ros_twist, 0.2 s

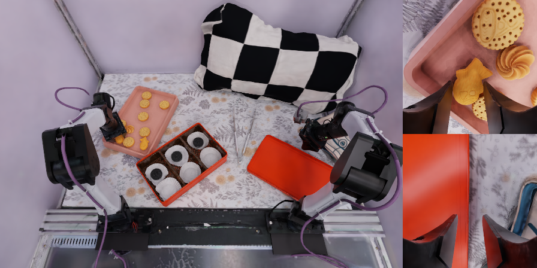R 290 -388 73, 28 42 -86, 84 -54 2, 34. L 347 391 39, 33 19 -92, 49 -87 0, 36. Camera -123 11 857, 51 2 -86, 1 -100 -2

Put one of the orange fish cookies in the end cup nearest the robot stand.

right_twist: {linear: {x: 0.000, y: 0.000, z: 0.000}, angular: {x: 0.00, y: 0.00, z: 0.00}}
right_gripper: {position: 0.034}
left_twist: {linear: {x: -0.030, y: -0.024, z: 0.118}, angular: {x: -0.01, y: 0.03, z: 0.06}}
left_gripper: {position: 0.029}
